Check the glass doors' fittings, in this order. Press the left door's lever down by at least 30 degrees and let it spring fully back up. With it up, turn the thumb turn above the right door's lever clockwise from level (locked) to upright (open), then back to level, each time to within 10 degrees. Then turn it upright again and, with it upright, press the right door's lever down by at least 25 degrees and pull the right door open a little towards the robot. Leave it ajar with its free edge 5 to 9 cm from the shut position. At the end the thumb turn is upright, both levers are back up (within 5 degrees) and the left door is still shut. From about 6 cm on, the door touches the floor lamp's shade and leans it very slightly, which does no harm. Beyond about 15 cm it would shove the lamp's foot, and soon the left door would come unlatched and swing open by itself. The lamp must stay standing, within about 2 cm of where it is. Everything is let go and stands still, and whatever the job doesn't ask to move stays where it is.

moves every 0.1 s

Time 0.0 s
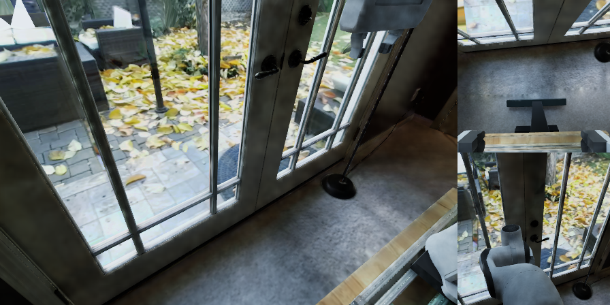C539 R570535372499600497586502551078e631447276

R499501503496501503460
R499502506493501506460
R498504515486502513460
R495506521480504519461
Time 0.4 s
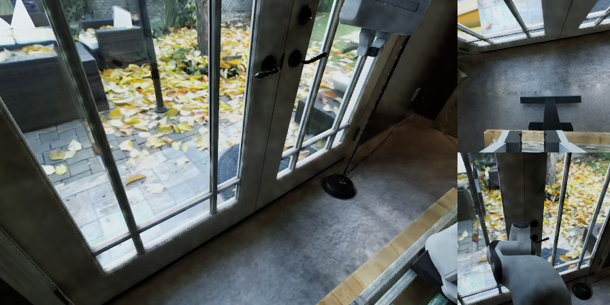C539 R569536375485597483586522546009e630445283

R495507526479506525483
R494507527481507527500
R494506525484509529500
R494506527486511529500
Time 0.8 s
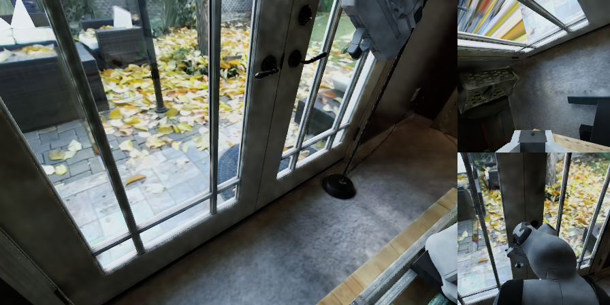C539 R567539386445575464573565523000e625442303

R494507529490515529500
R494507529493517529500
R495507528497520527500
R495507528499522526500
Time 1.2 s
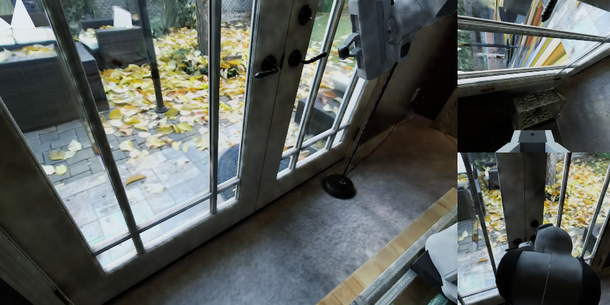C539 R566541398411541479542591500000e618442317

R494508527501525523500
R496509527503527521500
R497508527505529517500
R497508526505530515500
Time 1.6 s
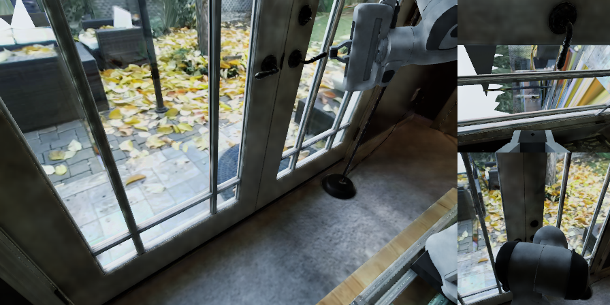C539 R565544410403513520512599493000e613444324

R496509525505532511500
R495509525506533508500
R496508524505532504500
R497508523504531502500
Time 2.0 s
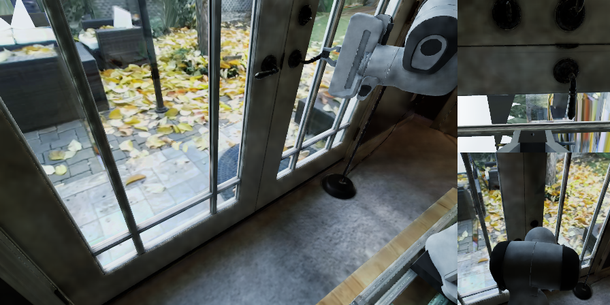C539 R564547420423500564499600498000e608444326

R498506517502522500500
R497504510501513499500
R501501506501506499500
hold
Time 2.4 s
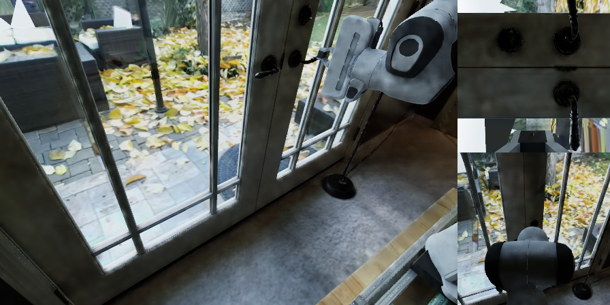C539 R564548424435499576499600500000e605445327

hold
hold
hold
R494502502500499500500
R488503504
